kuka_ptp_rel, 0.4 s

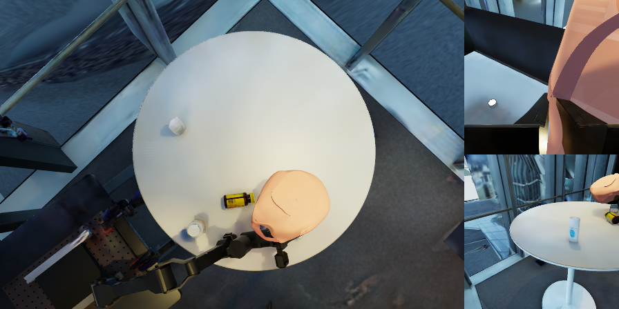R joints -25 153 104 74 8 177, 608 -302 158, 77 -49 41, 54 84 1, 3. Camera 554 -73 1185, 7 9 -99, 72 -70 -1

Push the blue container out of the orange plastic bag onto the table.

PTP_REL {A1 0.16, A2 -2.19, A3 -0.59, A4 -0.44, A5 0.51, A6 -4.52}
GRIP(0.0)
